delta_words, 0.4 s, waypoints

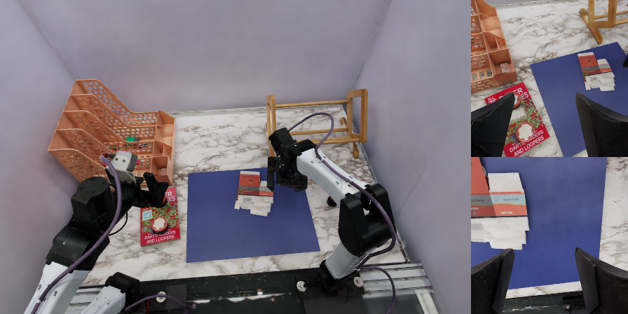R 155 834 440, 3 96 27, 100 -1 -8, 77. L -239 642 359, 33 31 89, 94 -17 -29, 77. Camera 934, -1 83 56, 100 2 0

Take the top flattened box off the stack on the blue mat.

R left 61 down 6 near 4 tipnear 5 ccw 2 open 7 L right 23 down 34 near 19 tipaway 2 cw 6 tipleft 9 close 11
